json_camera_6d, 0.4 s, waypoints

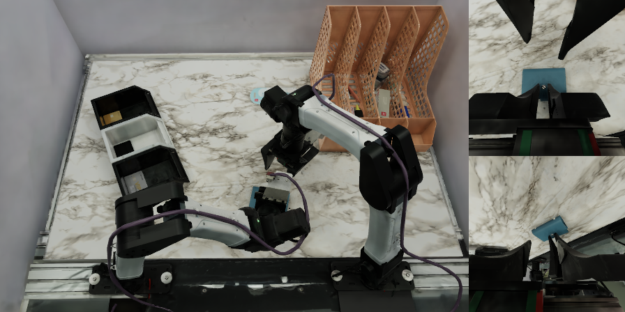R 121 41 965, 2 55 83, 71 58 -40, 61. L 96 126 976, 17 -49 85, 98 19 -9, 19. Camera 955, 0 -49 -87
{"right": {"position": [0.121, 0.041, 0.965], "rotation": [0.702, -0.602, 0.381, 0.712, 0.577, -0.400], "gripper": 0.061}, "left": {"position": [0.096, 0.126, 0.976], "rotation": [0.121, -0.848, -0.516, 0.978, 0.192, -0.087], "gripper": 0.019}}

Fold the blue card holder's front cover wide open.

{"right": {"position": [0.126, 0.052, 0.956], "rotation": [0.699, -0.583, 0.413, 0.714, 0.599, -0.363], "gripper": 0.060}, "left": {"position": [0.101, 0.119, 0.967], "rotation": [0.284, -0.784, -0.552, 0.832, 0.488, -0.264], "gripper": 0.000}}
